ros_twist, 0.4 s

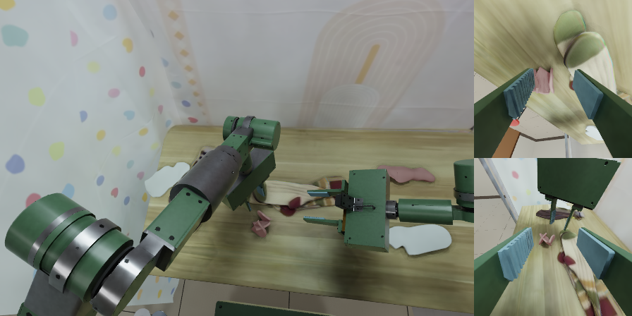R 410 -60 186, 11 88 -47, 99 -12 0, 55. L 448 82 91, -16 -10 -98, 80 -60 -7, 50. Camera 221 16 817, 42 15 -89, 11 -99 -12

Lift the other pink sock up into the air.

right_twist: {linear: {x: 0.003, y: -0.001, z: 0.000}, angular: {x: -0.01, y: -0.01, z: -0.01}}
right_gripper: {position: 0.055}
left_twist: {linear: {x: -0.003, y: -0.004, z: 0.000}, angular: {x: 0.00, y: 0.00, z: 0.00}}
left_gripper: {position: 0.018}
